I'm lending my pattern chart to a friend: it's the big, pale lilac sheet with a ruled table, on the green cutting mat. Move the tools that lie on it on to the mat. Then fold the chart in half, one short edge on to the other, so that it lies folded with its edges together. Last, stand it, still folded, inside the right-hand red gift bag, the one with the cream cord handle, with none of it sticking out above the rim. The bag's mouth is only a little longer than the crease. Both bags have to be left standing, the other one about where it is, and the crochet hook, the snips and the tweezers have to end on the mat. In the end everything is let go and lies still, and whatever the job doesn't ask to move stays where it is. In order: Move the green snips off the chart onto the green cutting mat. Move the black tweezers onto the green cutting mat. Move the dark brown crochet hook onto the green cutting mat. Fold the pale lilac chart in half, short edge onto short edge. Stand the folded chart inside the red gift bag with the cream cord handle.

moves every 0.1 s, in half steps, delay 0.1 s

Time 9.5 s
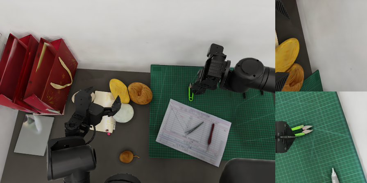C571 R570705322500600500594500466000e640617282 L470686317527559576595500467108e462669190

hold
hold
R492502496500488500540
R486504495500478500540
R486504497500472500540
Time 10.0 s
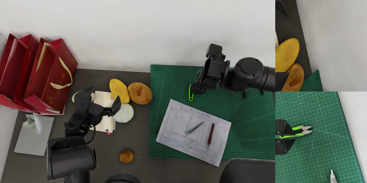C571 R569706322500600500596500471016e639617282 L470686317527559576595500467108e462669190

R488504501500472500523
R492512504500484500511
R494518504502494500500
R498520500
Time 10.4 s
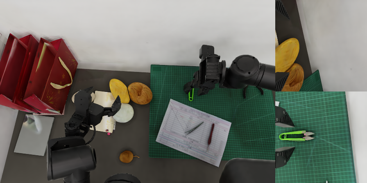C571 R567708322500600500599500485047e637616283 L470686317527559576595500467108e462669190

R498520496
R498516498498498498500
R496516498
R496516498500496500500e496518498
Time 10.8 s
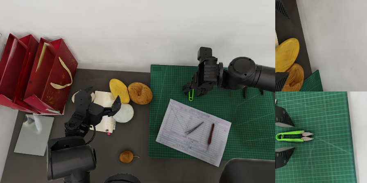C571 R566711322500600500599500486048e636618283 L470686317527559576595500467108e462669190

R498512498e500518496
R500506498
hold
hold
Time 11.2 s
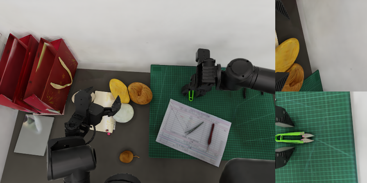C571 R566713321500600500599500488048e635620283 L470686317527559576595500467108e462669190

hold
hold
R502500500500500500460
R502500500500500500460
R500500500500500500461
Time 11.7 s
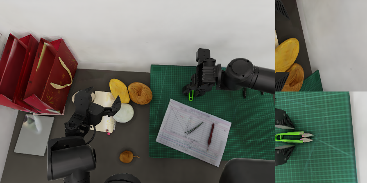C571 R566713322500600500599500488032e635620283 L470686317527559576595500467108e462669190

R498498498500500500476
R498498498500500500476
R498498500500500500476
R506478502
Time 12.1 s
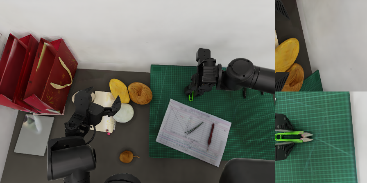C571 R566712321500600500599500488025e636620283 L470686317527559576595500467108e462669190

R512456503500504500490
R520460509502512500490
R523476511502520502490
R530494508500522502490
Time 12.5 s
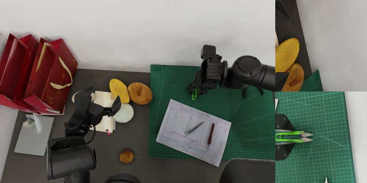C571 R569707322501600500598499483025e639618282 L470686317527559576595500467108e462669190

R530502508500522500490
R518506501500514500490
R506510498
R502516500
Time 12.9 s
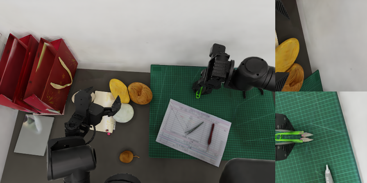C571 R574707323500600500596500471025e642618280 L470686317527559576595500467108e462669190

R504518500
R504518498
R502516500
R502516500
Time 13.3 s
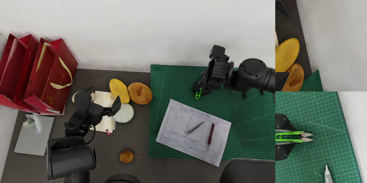C571 R575710324500600501596500471025e643619280 L470686317527559576595500467108e462669190

R502516498
R500510498
R498504498
hold
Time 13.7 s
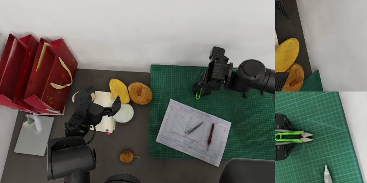C571 R576712324500600500596500471025e642620280 L470686317527559576595500467108e462669190

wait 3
R498500500500500500514
R498500500500502500514
R498500500500502500512
R500500498498500500506
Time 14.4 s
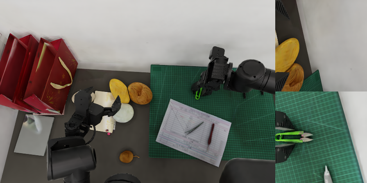C571 R575712324500600501595500470035e642620280 L470686317527559576595500467108e462669190

hold
hold
hold
hold
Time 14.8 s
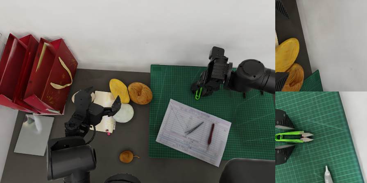C571 R575712323500600500595500470038e643620280 L470686317527559576595500467108e462669190

R497462488
R495424474
R490434465504516502500
R490470457504532502500
R490496435500532500500
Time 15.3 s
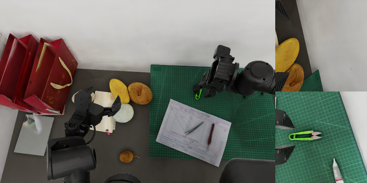C571 R574702318500600500593500462038e646618278 L470686317527559576595500467108e462669190

R488500425498530500500
R489502441498520502500
R491502443500520502500
R491500437500528500500
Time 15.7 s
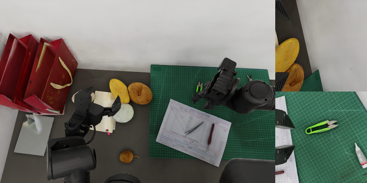C571 R572702306500600500583500445038e648621276 L470686317527559576595500467108e462669190

R489502439498520500500
R487504441498520500500e485498511
R489502443500524500500e479492515
R491498445500518500500
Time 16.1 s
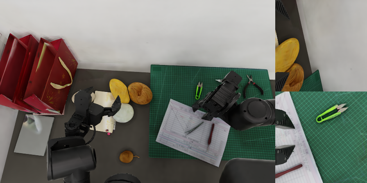C571 R570702294500600500572500430038e646623277 L470686317527559576595500467108e462669190

R494498470500510500500
R495500476500508500500
R495502474500510500500e481492513
R494502470500510500500e479490513
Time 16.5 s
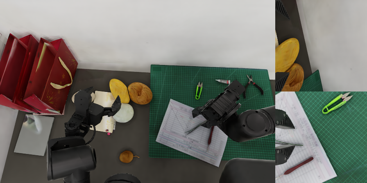C571 R569702288500600500565500424038e643623279 L470686317527559576595500467108e462669190

R495498482502508500500
R497500484502506500500
R497500486500506500500
R497502484500506500500
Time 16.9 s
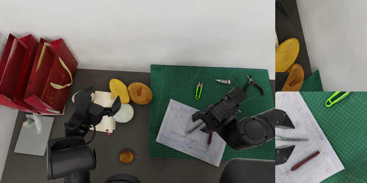C571 R568702283500600500560500420038e640622280 L470686317527559576595500467108e462669190

R497500484500506500500
R497500484
R498500492
R500502496
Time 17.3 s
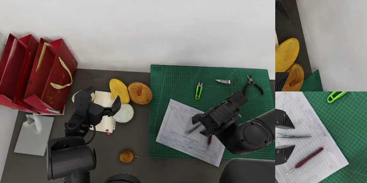C571 R568702281500600500558500418038e638623281 L470686317527559576595500467108e462669190

hold
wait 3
R496516498
R492526498
R494530496
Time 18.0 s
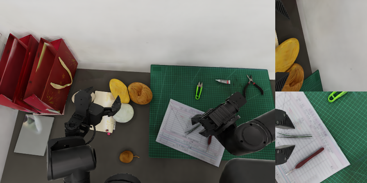C571 R567704280500600500558500418038e637624281 L470686317527559576595500467108e462669190

R496518498
R498514498
R498514500
R500518500
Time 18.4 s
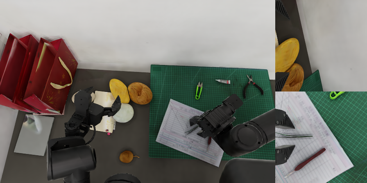C571 R567708280500600500557500418038e636627280 L470686317527559576595500467108e462669190

R500516500
R500516500
R500516500
R500510500
